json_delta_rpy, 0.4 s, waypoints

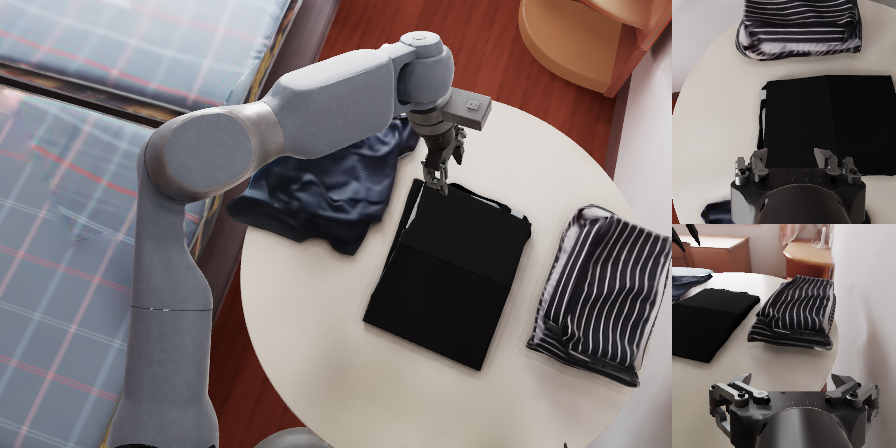R 299 -329 110, 78 22 -58, 27 -96 0, 103. L 619 57 179, 4 -32 -95, -100 3 -5, 64. Camera 93 42 1187, 33 15 -93, 42 -91 0

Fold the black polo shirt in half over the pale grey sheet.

{"left": {"position": {"x": -12.4, "y": 9.8, "z": 12.5}, "rotation": {"roll": 0.0, "pitch": 0.0, "yaw": -0.5}, "grip": 0.68}}
